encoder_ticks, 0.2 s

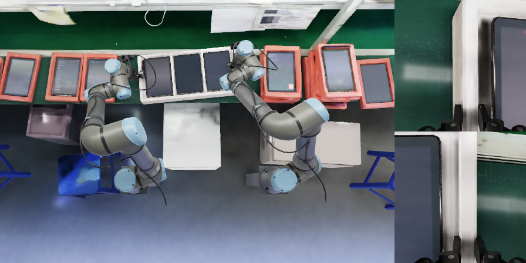R joints -61 -121 -90 -55 89 23, 653 -193 67, 8 1 -100, 10 -99 0, 19. L joints -72 -110 -111 -44 75 10, 601 378 67, 19 -23 -95, 10 -96 26, 21. Camera 10 14 1652, 16 1 -99, 0 -100 -2
1355,670,1019,1424,3065,2312,19,1228,802,785,1547,2896,2161,21

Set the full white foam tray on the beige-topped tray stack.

1355,678,1025,1411,3065,2312,0,1228,812,791,1531,2896,2161,0
